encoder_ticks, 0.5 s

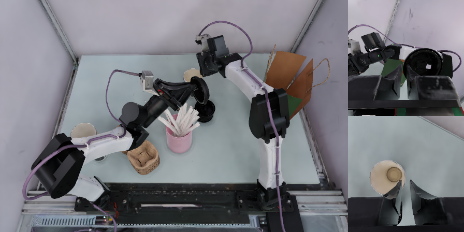R joints 21 124 108 -29 -4 -4, 531 -98 153, 65 31 -69, 43 -90 1, 18. L joints -43 83 42 69 9 -34, 285 -28 368, 52 -72 46, -84 -33 43, 11. Camera -171 7 957, 50 3 -86, 1 -100 -3
2282,3455,3279,1721,2006,2003,18,1559,2997,2527,2828,2155,1665,11

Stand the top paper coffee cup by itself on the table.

2285,3479,3276,1770,2006,2007,18,1559,2997,2527,2828,2155,1665,8
